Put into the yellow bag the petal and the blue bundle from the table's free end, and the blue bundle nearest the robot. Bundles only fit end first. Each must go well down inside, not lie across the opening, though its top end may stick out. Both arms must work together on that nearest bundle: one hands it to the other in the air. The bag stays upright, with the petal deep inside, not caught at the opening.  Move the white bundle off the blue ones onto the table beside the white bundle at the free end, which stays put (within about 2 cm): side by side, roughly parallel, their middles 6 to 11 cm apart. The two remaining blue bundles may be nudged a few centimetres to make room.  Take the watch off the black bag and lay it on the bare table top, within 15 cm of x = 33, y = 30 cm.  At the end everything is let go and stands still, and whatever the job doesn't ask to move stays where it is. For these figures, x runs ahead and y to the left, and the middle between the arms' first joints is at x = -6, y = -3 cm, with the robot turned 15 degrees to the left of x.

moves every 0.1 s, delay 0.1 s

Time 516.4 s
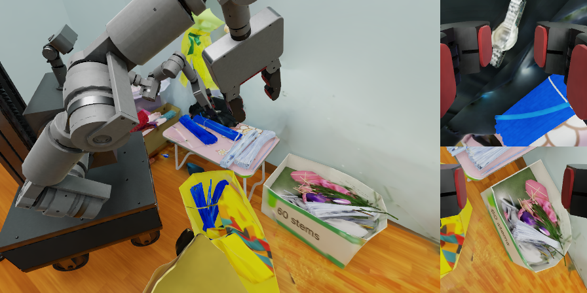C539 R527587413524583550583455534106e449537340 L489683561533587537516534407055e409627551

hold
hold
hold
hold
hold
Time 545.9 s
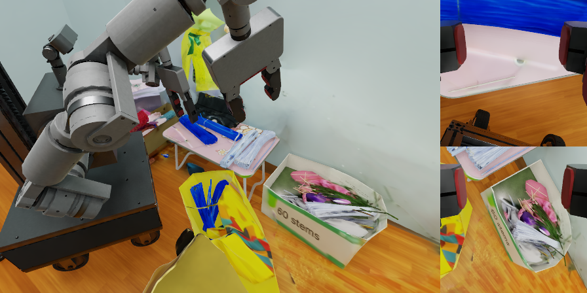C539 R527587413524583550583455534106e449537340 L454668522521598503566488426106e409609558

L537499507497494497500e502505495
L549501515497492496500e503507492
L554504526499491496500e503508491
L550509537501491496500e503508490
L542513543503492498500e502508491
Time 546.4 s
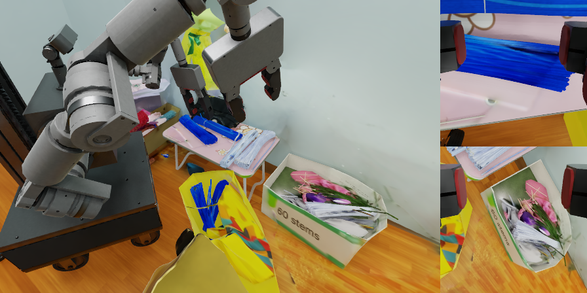C539 R527587413524583550583455534106e449537340 L478669532528596503574481436106e410611555

L531516545505493500500e503506491
L519514538505495500500e502505493
L509509524503497500500e501504496
L503504509e501501498
hold
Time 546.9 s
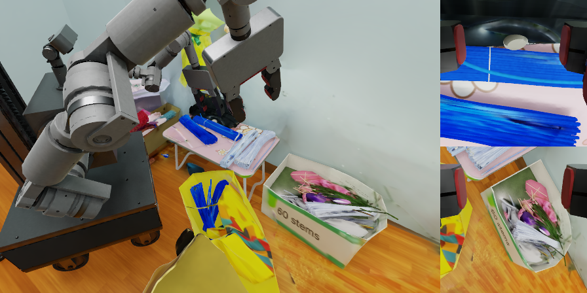C539 R527587413524583550583455534106e449537340 L487675548527596511579485441106e411614552

hold
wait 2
L500503503503499500500e501502498
L501512509510498499500e501512494
L502520512516497497500e500524489
L503521507518497494500e499533485
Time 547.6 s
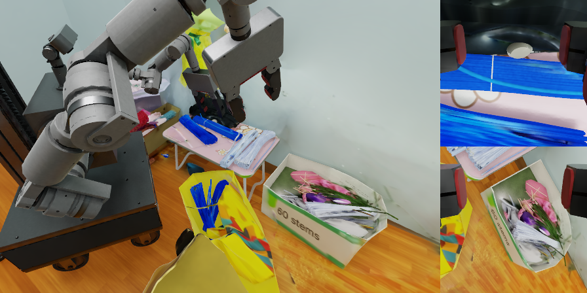C539 R527587413524583550583455534106e449537340 L488680551528593525581491442106e411619549

L504518495516499491500e497534484
L505513486512501491500e496529486
L502508488507501494500e497518490
L501503495503500498500e499507496
hold
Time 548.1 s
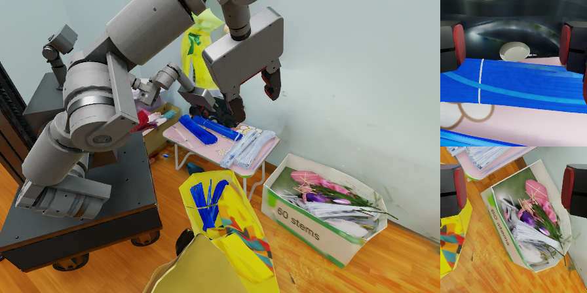C539 R527587413524583550583455534106e449537340 L490686548539582541580493440106e410631544

hold
hold
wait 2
L500502500499500501500
L500503499
L500502499
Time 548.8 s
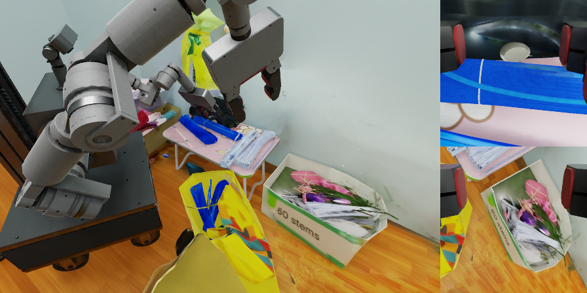C539 R527587413524583550583455534106e449537340 L490686548538583541580493441106e410631543

L499501499499500501500
L499501498498501502500
L499501498498501502500
L499501498498500502500
L499501497
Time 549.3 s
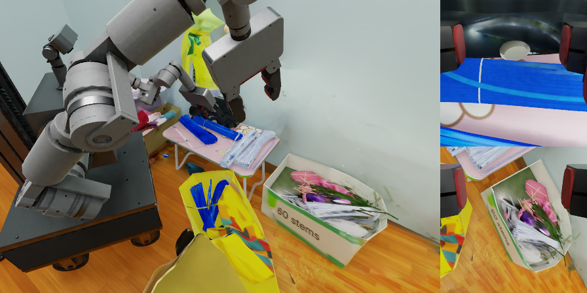C539 R527587413524583550583455534106e449537340 L489686547536585539580494440106e410630543

L499500497498500502500
L498501498497500502500
L499501498
L499501498499500501500
L498501498
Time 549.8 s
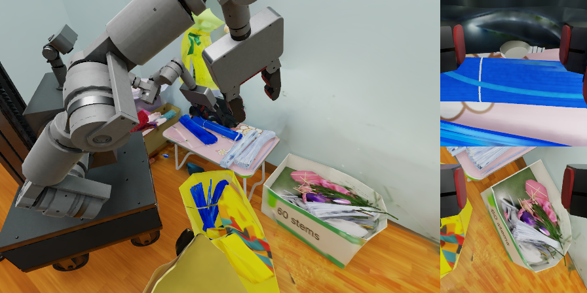C539 R527587413524583550583455534106e449537340 L489687546534587536580494440106e411628543

L498500498499500502500
L499500497
L499500497498500501500
L499501498
L498501498498500501500
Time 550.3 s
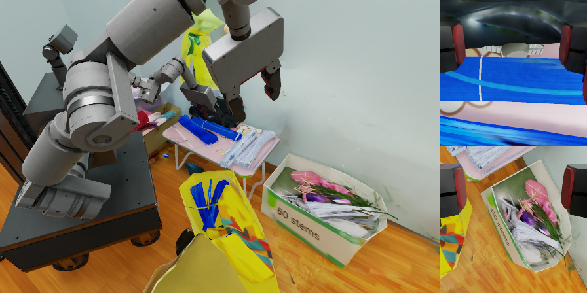C539 R527587413524583550583455534106e449537340 L488687545532589534580494440106e411627543

L498500498
L499501498499500502500
L499501498
L499500497499500501500
L499500498
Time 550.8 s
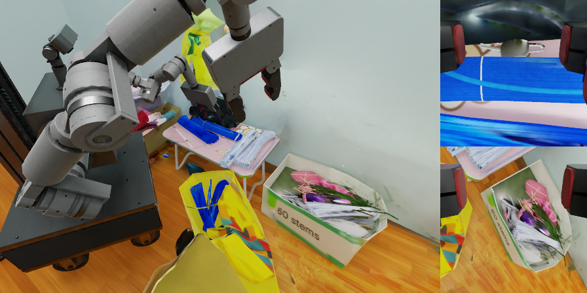C539 R527587413524583550583455534106e449537340 L488687544530590532580495440106e412626543

L499500498498500501500
L498501497e501494504
L498501498499500501500
L498500498
L499500497499500502500
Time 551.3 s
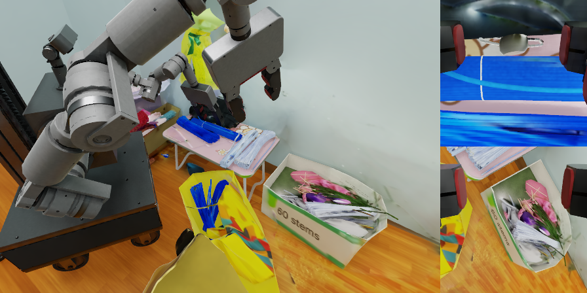C539 R527587413524583550583455534106e449537340 L487687543529591530580495440106e412624543

L499500498
L499500497499501501500
L498501497
L498501498499500501500
hold
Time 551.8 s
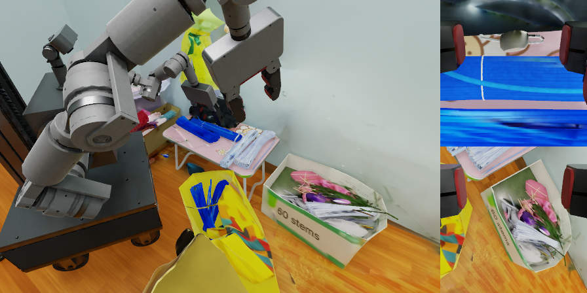C539 R527587413524583550583455534106e449537340 L486687542527592529580495441106e412623543

hold
hold
hold
L500501500498501501500
L501502500497501502500
L501502500497500503500
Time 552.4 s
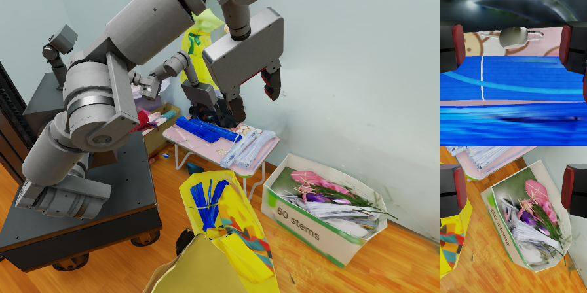C539 R527587413524583550583455534106e449537340 L486688542525593526580495440106e412622543

L501501501497500503500
L501501501497500503500
L502501502497500502500
L502501501497500502500
L501502501497500503500
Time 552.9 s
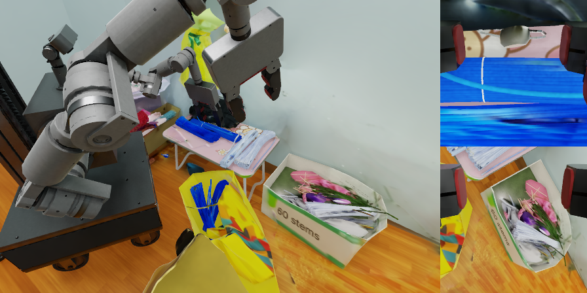C539 R527587413524583550583455534106e449537340 L486689542520596522580497441106e413618544

L501501502497500502500
hold
L501501501499500501500
L501502501
L501502501499500501500
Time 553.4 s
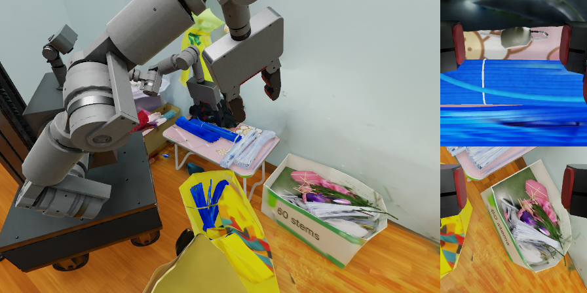C539 R527587413524583550583455534106e449537340 L487690543517597519580498441106e413616544

L501502500498500501500
L501501501498500501500
L501502501
L501502501499500501500
L501502501498500502500e500491502
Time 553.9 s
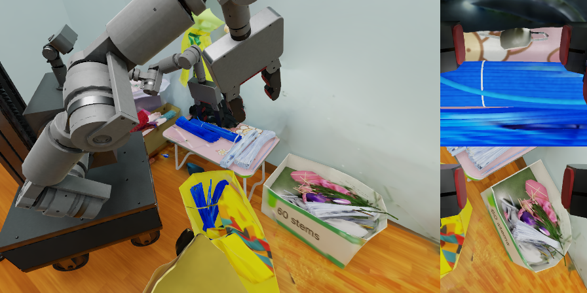C539 R527587413524583550583455534106e449537340 L487691543515597517580498441106e414614544

L501501501
L501501501498500501500
L501502501
L501501501
L501502500
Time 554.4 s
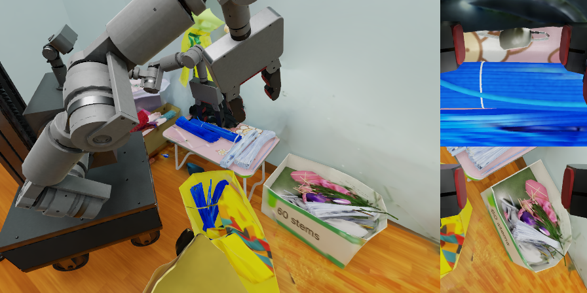C539 R527587413524583550583455534106e449537340 L487692543513598515580498440106e414612544

L500503501
hold
L501501500
L501502501
hold
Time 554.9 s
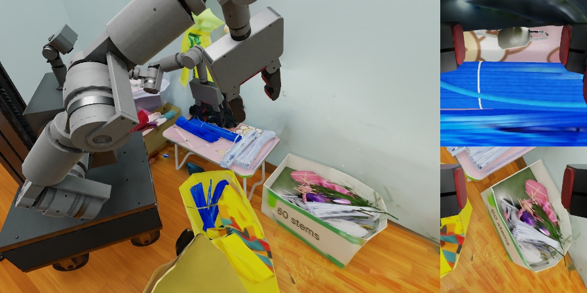C539 R527587413524583550583455534106e449537340 L488693543514598515580498440106e414612544

hold
hold
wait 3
L500501500500500500460
L500502500500500500460
hold
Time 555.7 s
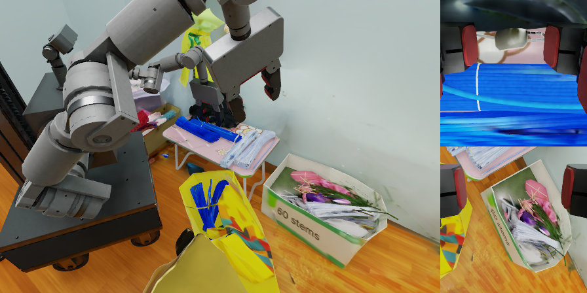C539 R527587413524583550583455534106e449537340 L488693543514598514580497440064e414612544

hold
L500501500500500500495
hold
L499500500500500501507
hold
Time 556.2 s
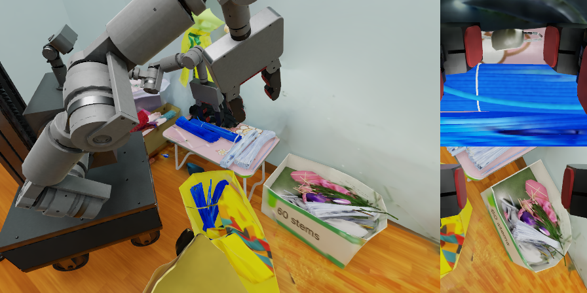C539 R527587413524583550583455534106e449537340 L488693543514598515580498440062e414612544

hold
hold
hold
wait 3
L500498500
L500495500
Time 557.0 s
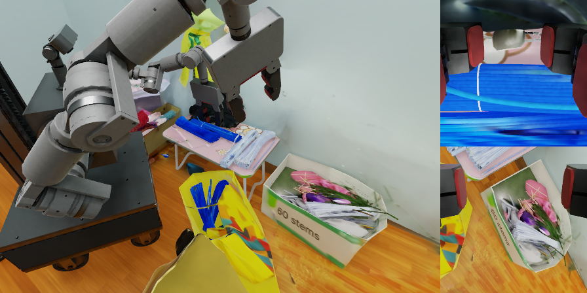C539 R527587413524583550583455534106e449537340 L488693543513598515580498440063e414611544

L500497500
hold
hold
hold
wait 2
L499499501499500500540
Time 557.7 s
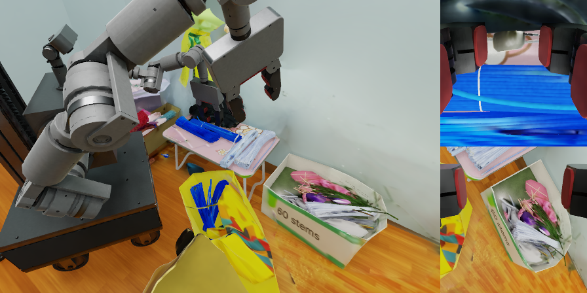C539 R527587413524583550583455534106e449537340 L488693544513598515580498440062e414611544

L498500501499500500540
L500500500500500500517
L500500500
hold
hold
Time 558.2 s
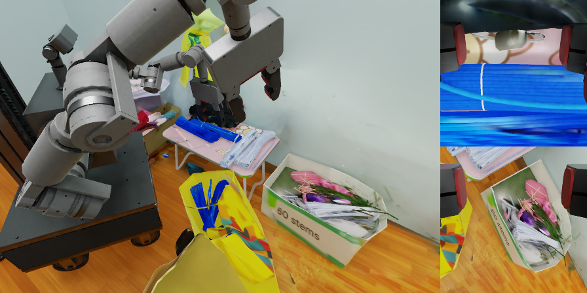C539 R527587413524583550583455534106e449537340 L488692544513598514580498440106e414611544

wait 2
L499501501
hold
L499501501
L498502501499500500500
L498502502
L498502502
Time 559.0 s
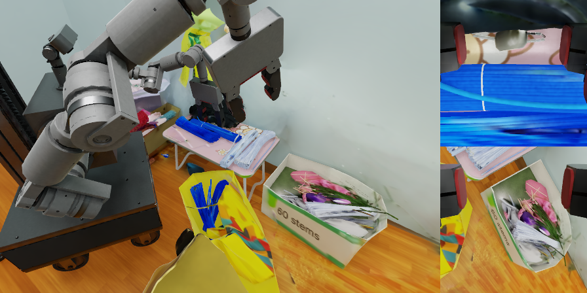C539 R527587413524583550583455534106e449537340 L487693544513598513580497440106e413612545

L498502501
L498502501499500499500
L499501501
L499502502
L500503501
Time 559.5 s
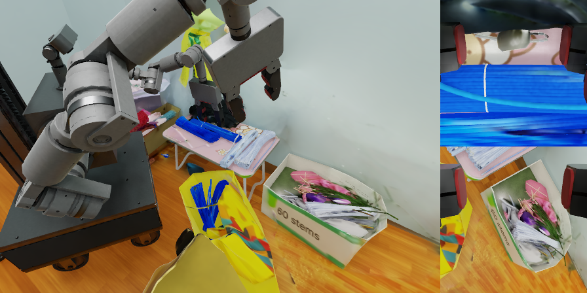C539 R527587413524583550583455534106e449537340 L487694544514598512580496440106e413614547

L500503500
L500500500
hold
hold
hold
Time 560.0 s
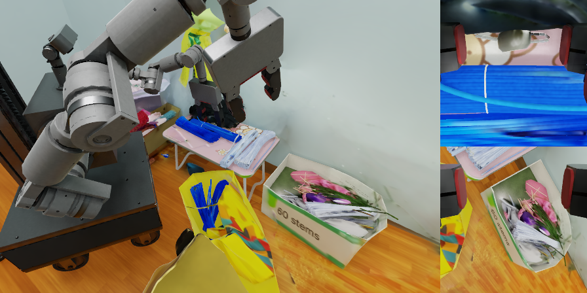C539 R527587413524583550583455534106e449537340 L487694544514598512580496440106e413615547

L499501499501500499500
L499501499503500499500
L498501499503500499500
L498500499503500499500
L498501499503499499500
L498501499
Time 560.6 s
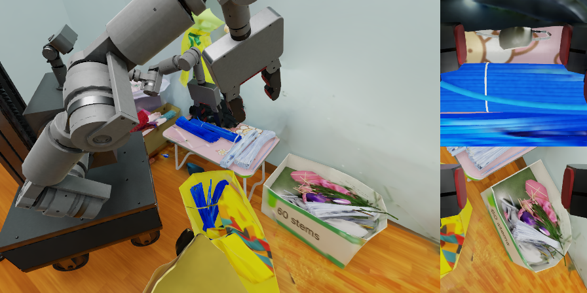C539 R527587413524583550583455534106e449537340 L486694544516597517580497441106e412617546

L499501499502500499500
L500502500
L500503501502500500500
L500500500500500500500
L500500500500500500500
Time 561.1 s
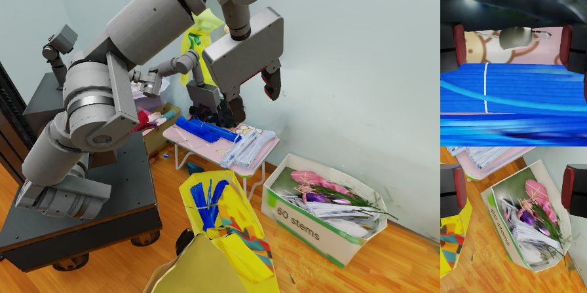C539 R527587413524583550583455534106e449537340 L486694544517596520580498440106e413619545

hold
L500500500
L500499500
L500498500
hold
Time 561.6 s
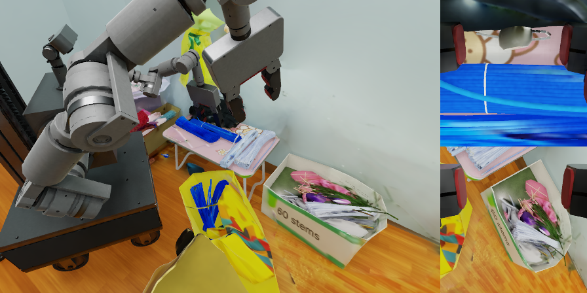C539 R527587413524583550583455534106e449537340 L486694544517596520580498441106e413618545

L499499500497500502500
L498499500495500503500
L499500499494500503500
L499501499494501504500
L500500500496500502500
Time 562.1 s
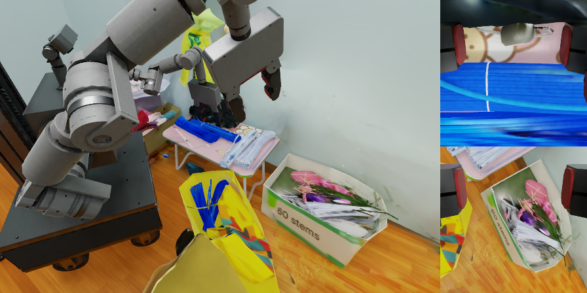C539 R527587413524583550583455534106e449537340 L485695544512599512580498440106e413615546

hold
hold
hold
hold
L501500499500500500461
L502501499500500500461
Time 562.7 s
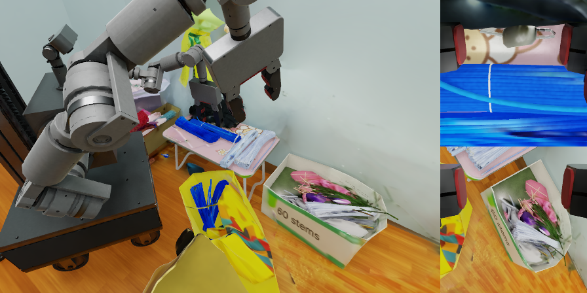C539 R527587413524583550583455534106e449537340 L486694544512599511580497441079e413613546

L502501499
L501500499500500500513
L502500498500501500508
L500500500500500500509
L500500500
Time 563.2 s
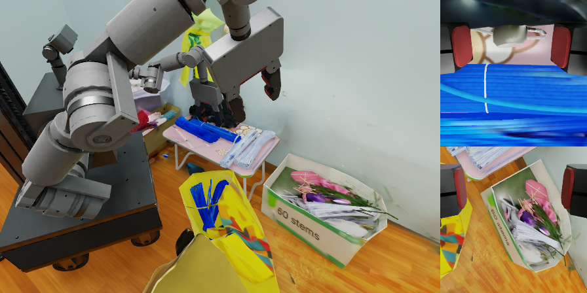C539 R527587413524583550583455534106e449537340 L486694543512599511580497441068e413612545

L500500500500500500508
L501500499500500500506
hold
L500500500500500500506
hold
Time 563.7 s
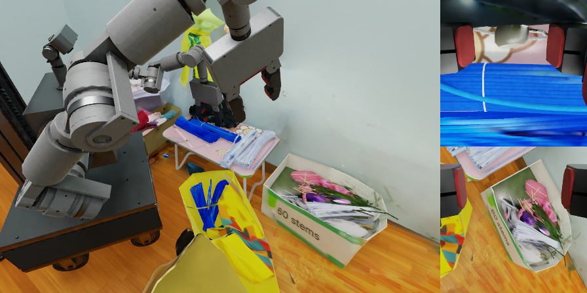C539 R527587413524583550583455534106e449537340 L486694543512599511581497441068e413612545

L500500500500500500505
L500500500500500500507
L500500500500500500506
L500497500
L500493500500500500505
L500495500500500500506
hold
L500500500500500500505
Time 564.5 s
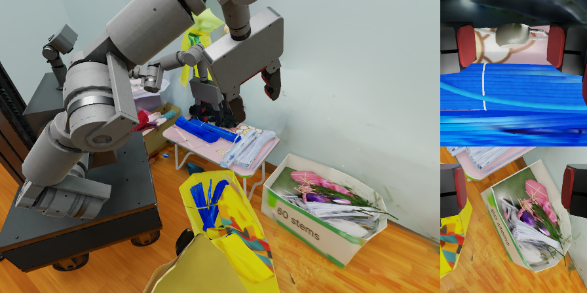C539 R527587413524583550583455534106e449537340 L486693543512599511581497441069e413612545

L500500500500500500505
L500490499502501498506e500503498
L501470497504502494508e501509493
L500456499505500491500e501511488
L498464502503498493505e501509489
L498485502501498497500e501503495
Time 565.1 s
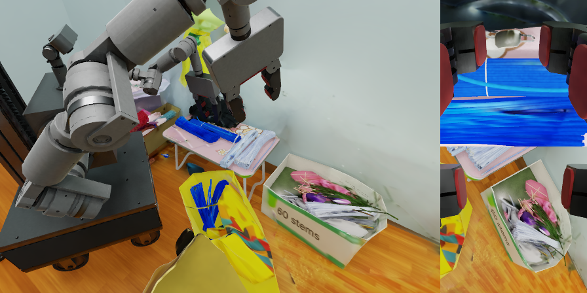C539 R527587413524583550583455534106e449537340 L486678542522596516580492440072e414614542

L500497500
hold
L500500500500500500509
hold
hold
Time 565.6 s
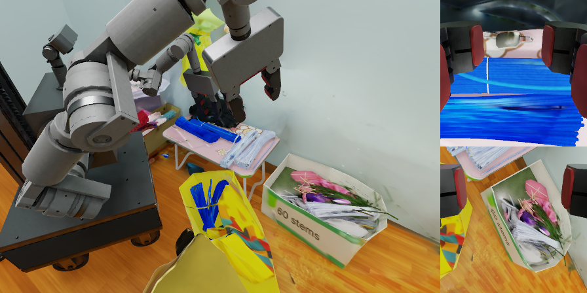C539 R527587413524583550583455534106e449537340 L486678542522596517580492441065e414615541

hold
L500500500500500500509
hold
hold
hold
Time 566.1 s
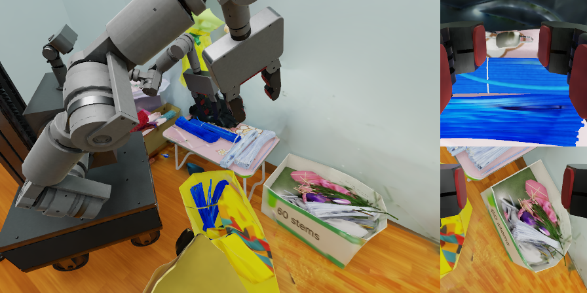C539 R527587413524583550583455534106e449537340 L486678542522596517580492441060e414615541

L500500500500500500507
hold
hold
hold
L500500500500500500506
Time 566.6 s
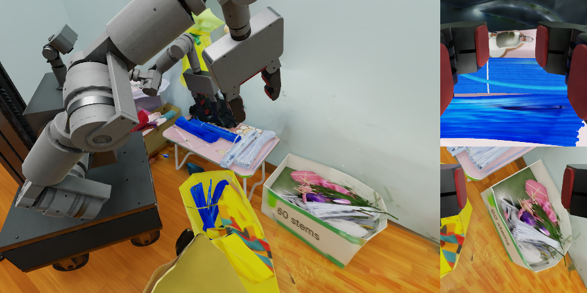C539 R527587413524583550583455534106e449537340 L486678542522596517580492441065e414615541

L500500500500500500507
hold
hold
L500500500500500500505
hold
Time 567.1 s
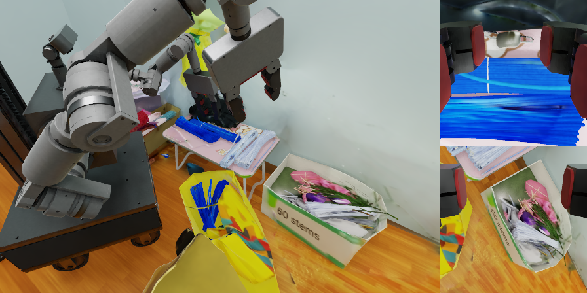C539 R527587413524583550583455534106e449537340 L486678542522596517580492441071e414615541

hold
hold
L500500500500500500506
L500500500500500500505
hold
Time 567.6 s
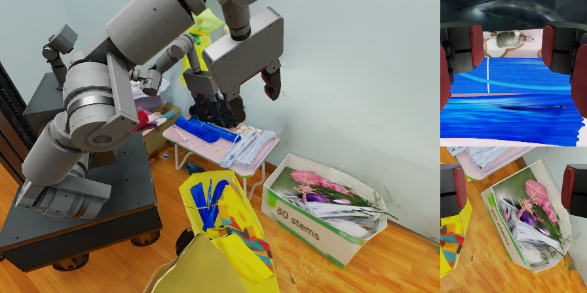C539 R527587413524583550583455534106e449537340 L486678542522596517580492441067e414615541

hold
L500500500500500500506
hold
hold
hold
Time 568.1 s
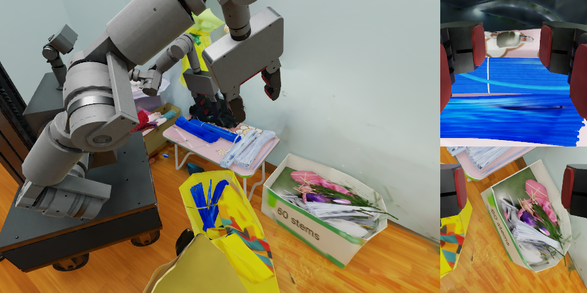C539 R527587413524583550583455534106e449537340 L486678542522596517580492441058e414615541

L500500500500500500506
L500500500500500500505
L500500500
hold
L499500500500500500506
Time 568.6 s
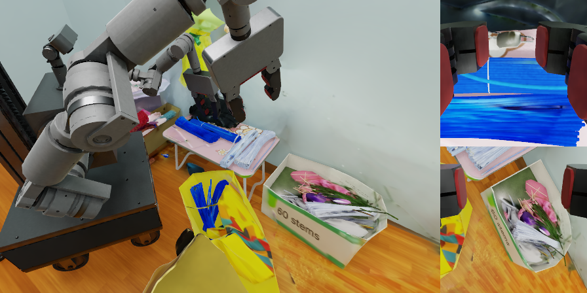C539 R527587413524583550583455534106e449537340 L486678543522596517580492441065e414615541

L499500500500500500506
L500500500
hold
L500500500500500500508
L500500500500500500505
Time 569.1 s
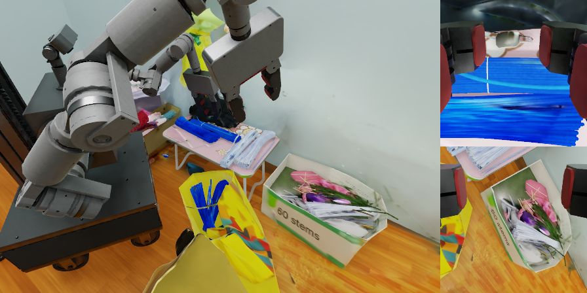C539 R527587413524583550583455534106e449537340 L486678542522596516580492440072e414615541

hold
hold
L500501500500500500506
L500501500500500500506
hold
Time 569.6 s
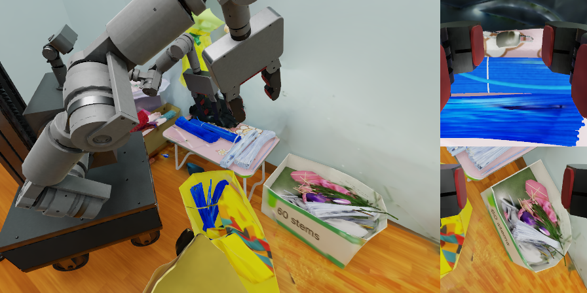C539 R527587413524583550583455534106e449537340 L486678542522596516580492440070e414615541

hold
L500500500500500500505
L500500500500500500507
hold
hold
